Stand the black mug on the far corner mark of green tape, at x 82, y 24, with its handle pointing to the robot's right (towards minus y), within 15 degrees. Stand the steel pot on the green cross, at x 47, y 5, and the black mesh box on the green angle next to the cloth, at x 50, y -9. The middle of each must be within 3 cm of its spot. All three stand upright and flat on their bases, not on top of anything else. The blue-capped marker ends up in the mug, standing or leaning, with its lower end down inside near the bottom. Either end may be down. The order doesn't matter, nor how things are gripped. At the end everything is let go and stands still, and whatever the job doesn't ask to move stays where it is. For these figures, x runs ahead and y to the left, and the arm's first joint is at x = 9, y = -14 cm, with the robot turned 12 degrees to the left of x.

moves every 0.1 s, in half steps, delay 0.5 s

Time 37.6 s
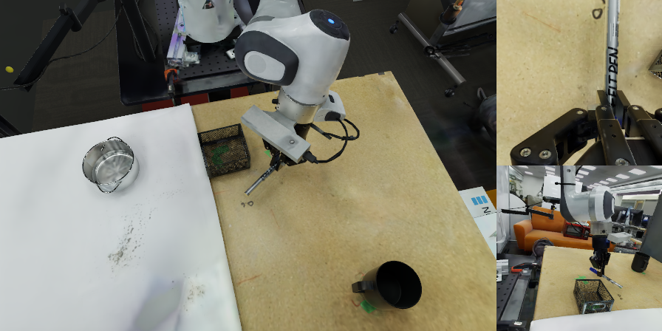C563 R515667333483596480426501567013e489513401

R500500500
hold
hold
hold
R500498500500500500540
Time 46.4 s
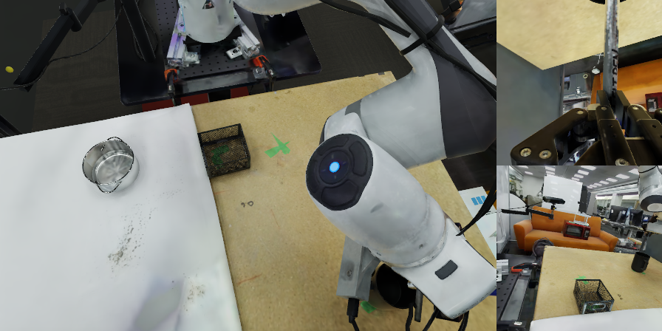C563 R581625260570568478530500595013e485545373

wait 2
R494524504
R488548506
R482566506
R484558502
R492532502
R494524502
R494524504
R492530504
R494522502
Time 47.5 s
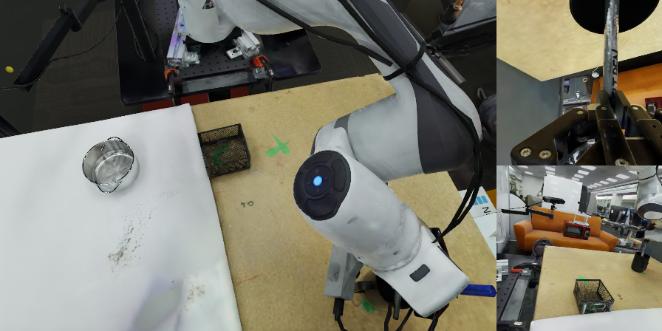C563 R579635261569569479530499596013e484548371

R496512502
R498510502
R496514502
R496510500
R498506500
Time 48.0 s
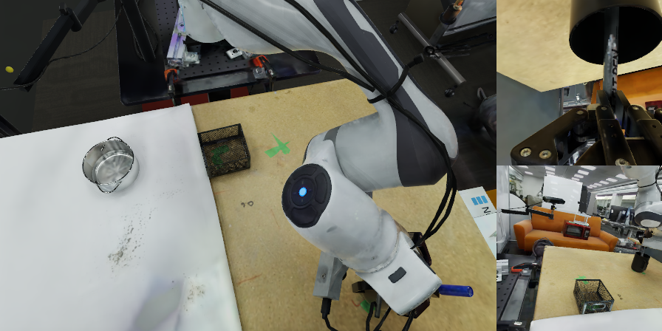C563 R577643261570569479530499596013e483552370

R498506500
R498508502498500498532
R498506500498500498532
R500500500500500500532
R502498500500500500522
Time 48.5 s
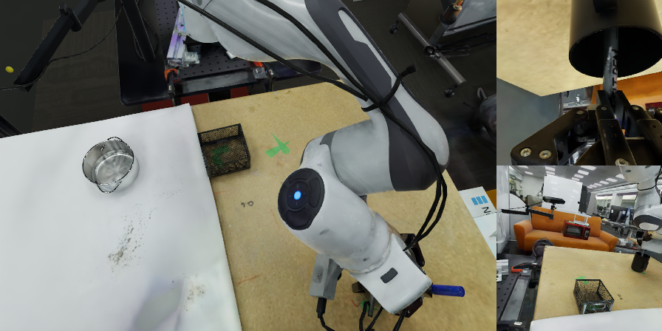C563 R576646262570569479530499596013e482553369

R502498500500500500513
hold
hold
hold
hold
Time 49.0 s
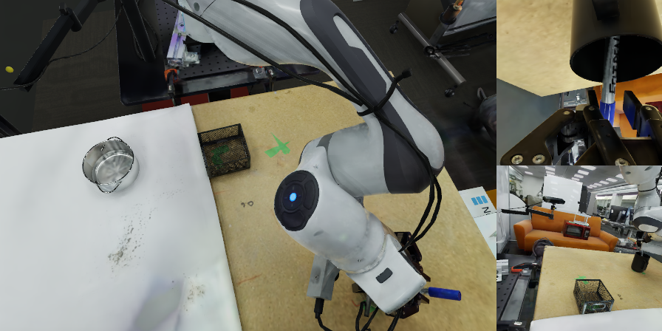C563 R575647262570568479529500596036e482554369

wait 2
R488486506
R476470510
R450452519502506504500
R431446529504510508500
R427470537504514510500
R433492539504516510500
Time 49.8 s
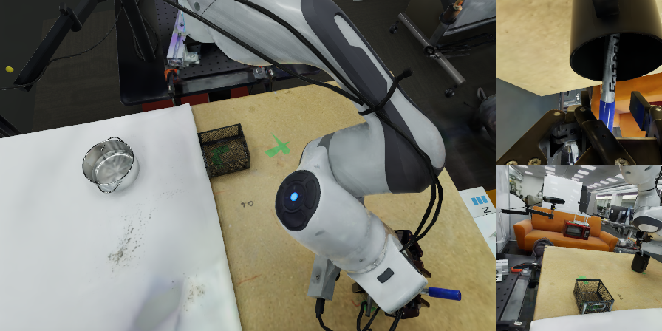C563 R575647262570568478530500596045e481553370

R441510533504516510500
R441508531504514510500
R439502531504514508500
R437508533504514508500
R439512535506514508500
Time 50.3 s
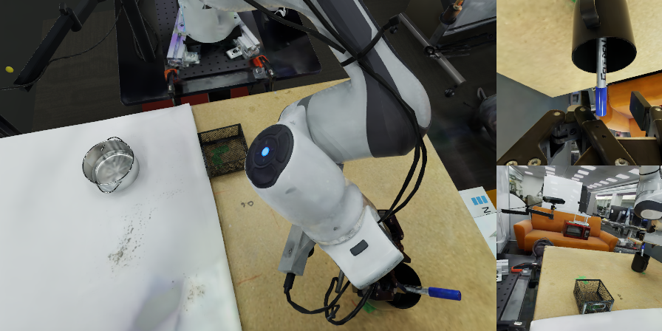C563 R561637267564572475537500593045e475538376

R441508533506516510500
R439506531506516510500
R439508533506514508500
R439512533506514508500
R437510531506514508500
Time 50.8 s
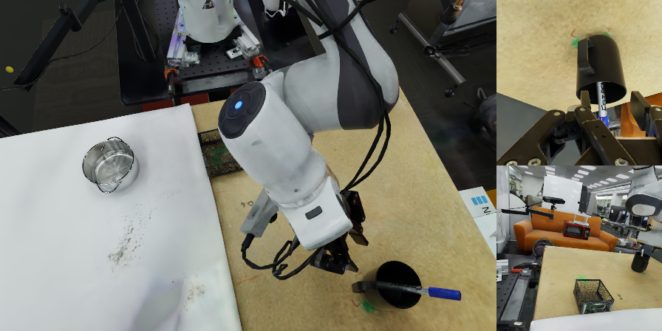C563 R545640275555578469549500587045e472528382

R439508533506516508500
R441508533506516508500
R441510531506514508500
R441510531508514508500
R439508531508516508500
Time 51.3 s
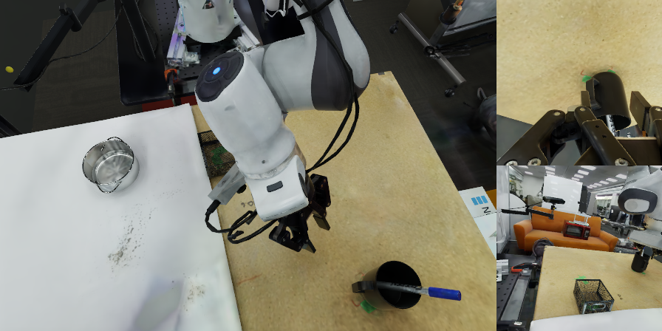C563 R529642283544584467560500580045e472520389

R439508533508514508500
R443508533508514506500
R439508531508514506500
R439510531508514506500
R441508531508514506500
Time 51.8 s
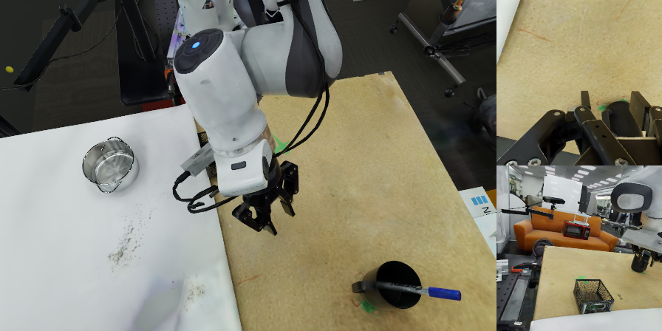C563 R513645291533588467571500570045e472515395

R441508533508514506500
R441508533508514506500
R441506533510514506500
R441508533510514506500
R441506531510514506500
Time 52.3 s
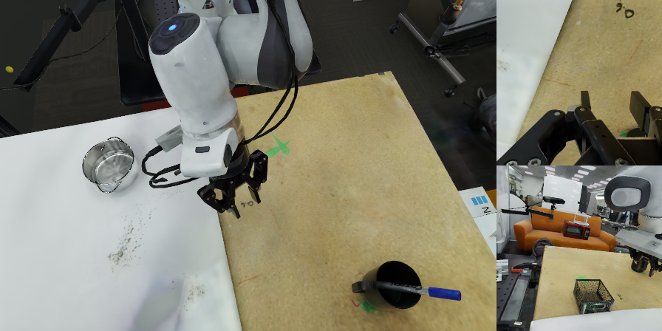C563 R497648300523592469580500560045e473511401

R439508531510514504500
R441508531510516504500
R441508531508514504500
R441508533510514504500
R441508533510514504500
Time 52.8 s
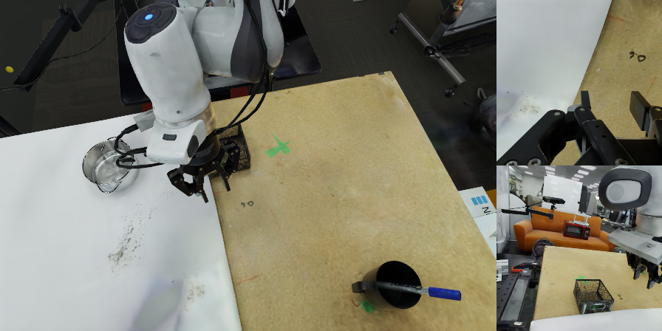C563 R481650308514596474587500549045e473509405

R439506529510514504500
R441506529510514504500
R441508531510514502500
R441506531510514502500
R441508533510514502500
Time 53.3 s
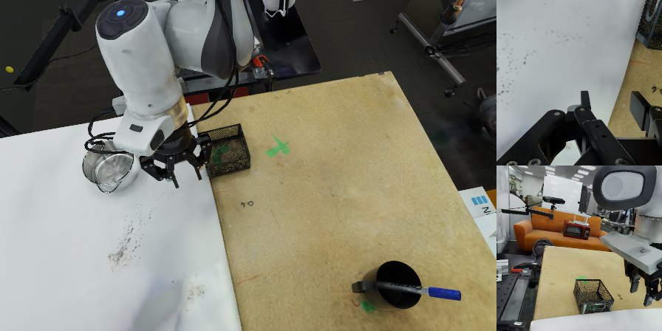C563 R466653317508598481593500537045e471507407

R441506531510514502500
R445506527510514502500
R466504515506508502500
R476504510506506502500
R476504510504508500500
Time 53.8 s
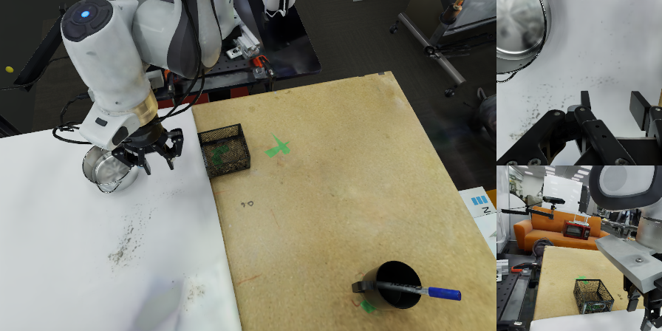C563 R450656325503599489597500524045e469507407

R468504513506508500500
R474502510504504500500
R484502506504502500500
R486502504502504500500
R484502504
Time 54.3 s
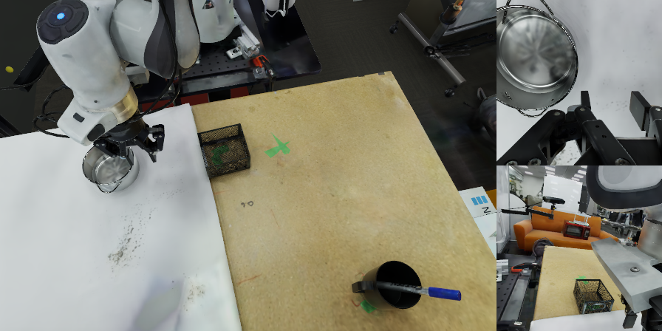C563 R440657331501600495599500515045e467507407

R484502504502504500500
R486502504
R488502504504502500500
R494500500
R496500498
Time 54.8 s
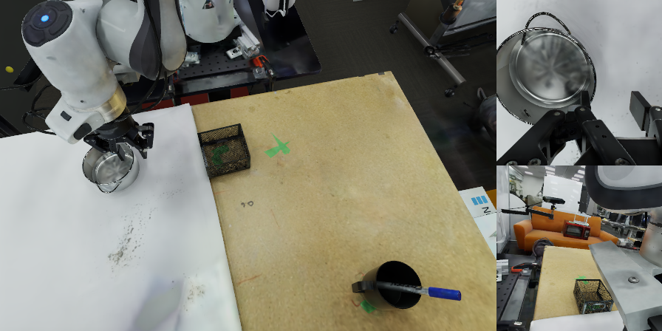C563 R434658334500600498599500510045e466508407

hold
hold
hold
hold
hold
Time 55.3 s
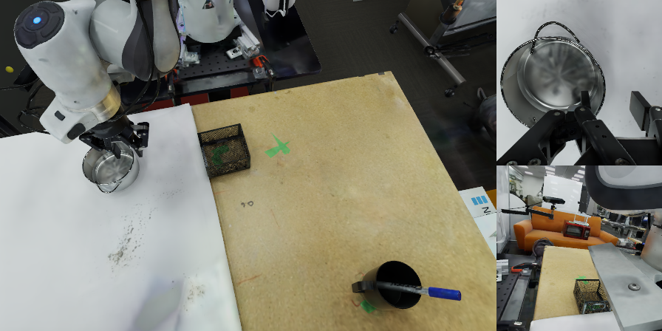C563 R432658335500600500600500509045e465508406

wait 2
R498522500
R496546502
R496556500
R498548498
R500526496
R500518496
R498514498
R500512498
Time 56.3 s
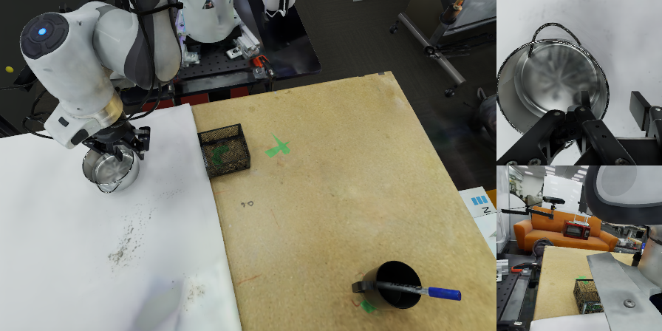C563 R431664336500600501600500508045e464510402

R500508498498500500460
R500504498498500500460
R500502498498500500460
R500502500500500500468
R500502500500500500478
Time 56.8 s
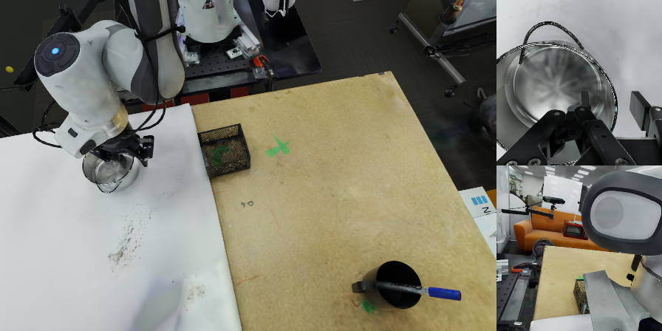C563 R431671335500600501600500508045e463515397

R500500500500500500488
R500492500
R502484502
R502464502
R500448500
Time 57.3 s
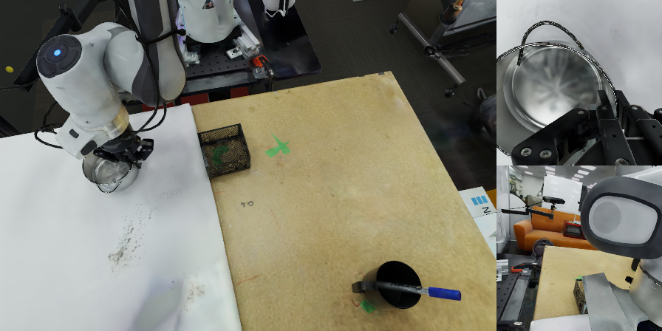C563 R431672335500600500600500508008e463515396

R500438502
R500436504
R500462504
R500486504
R498506502
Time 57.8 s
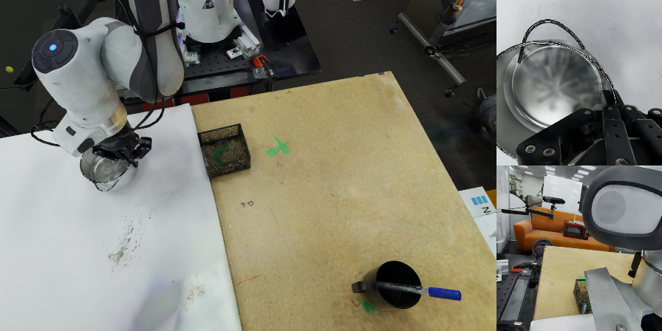C563 R431667335500600500600500508003e464513399

R498504498
R500498496
hold
hold
hold
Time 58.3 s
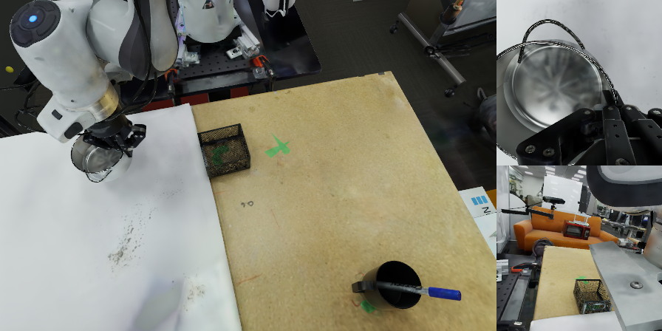C563 R431658336500600501600500508003e465508407

hold
R528494505
R558488511
R556488511
R550488511
R548490511
R570488513
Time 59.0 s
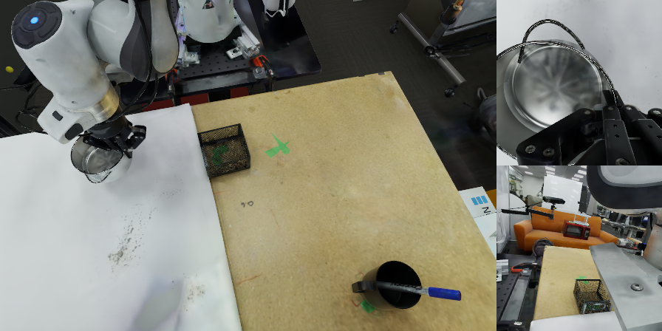C563 R432658335500600500600500508003e465508407

R576486513
R564488513
R564488511
R568486513
R570486515
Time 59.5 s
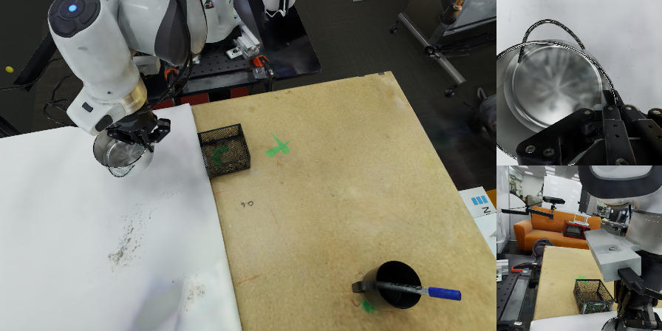C563 R446655338500600500600500508003e469505412

R566486515
R566486513
R568486513
R566486513
R568488513
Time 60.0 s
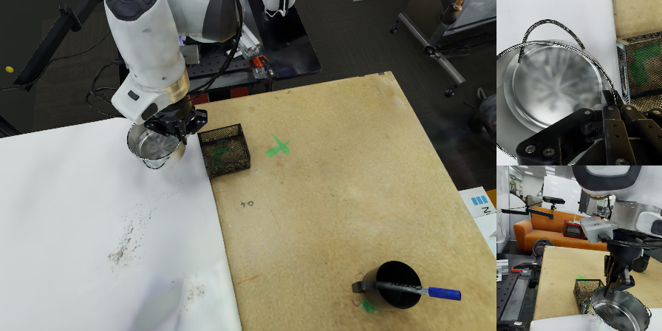C563 R465652341500600500600500508003e473502419

R566488513
R568488513
R566486513
R566486513
R566486511
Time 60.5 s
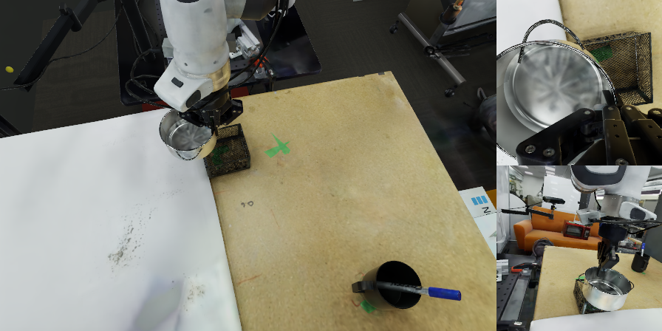C563 R483648344500600500600500508003e475500425

R568486511
R568486511
R568486513
R568494513
R568502513
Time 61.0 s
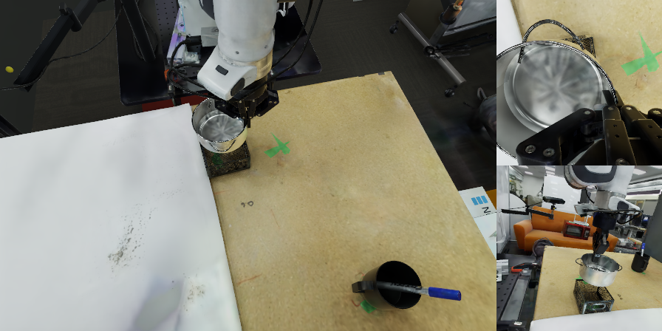C563 R500645347500600500600500508003e477499429

R568508511
R560526507
R552542505
R544554505
R532562501
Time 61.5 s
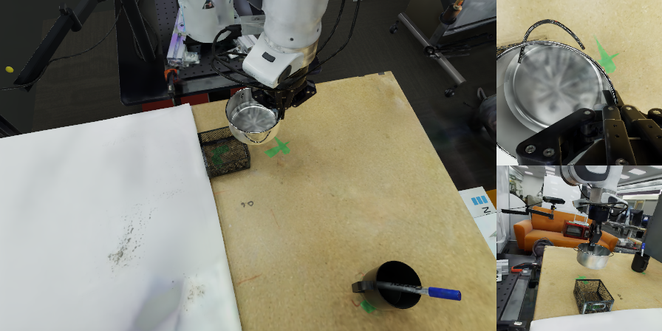C563 R518642351500600500600500508003e481499430

R520564500
R508566498
R506542498
R504530496
R500528498
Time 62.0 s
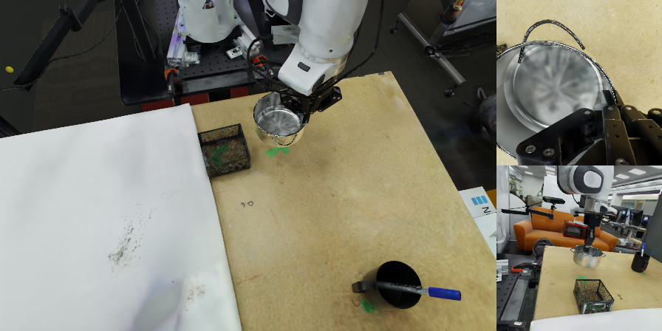C563 R532651353500600500600500508003e488503422

R500536498
R502534498
R502520496
R500516498
R500516498
